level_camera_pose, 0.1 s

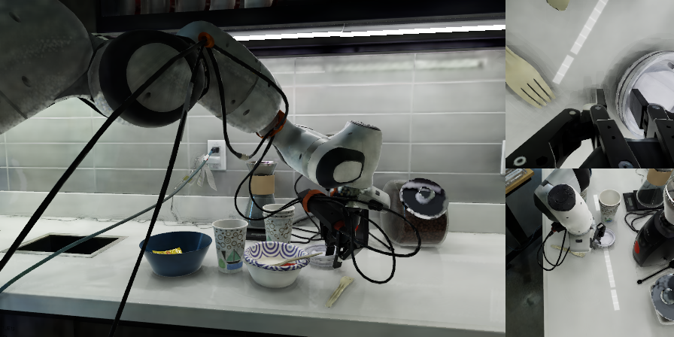R 202 300 749, -9 95 29, -40 -30 86, 30. Camera 324, 0 10 100, 100 0 0
R550575437491595529460470586030

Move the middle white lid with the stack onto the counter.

R550570437491595529460470586031
